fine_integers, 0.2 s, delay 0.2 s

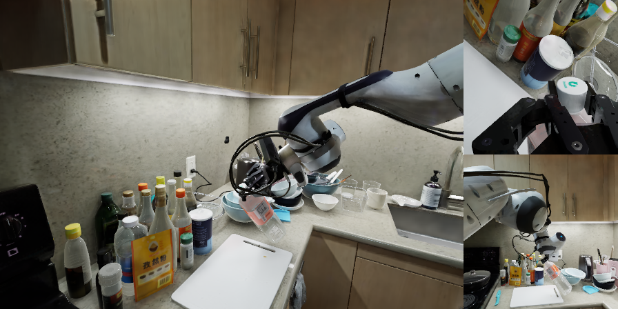R 856 28 248, 57 52 -64, 82 -41 41, 32. Camera 284 439 520, 82 -53 -21, -53 -85 3
85605,2798,24815,-22206,-16649,-13019,3166

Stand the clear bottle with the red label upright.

83660,2378,30892,-20045,-13024,-15077,0
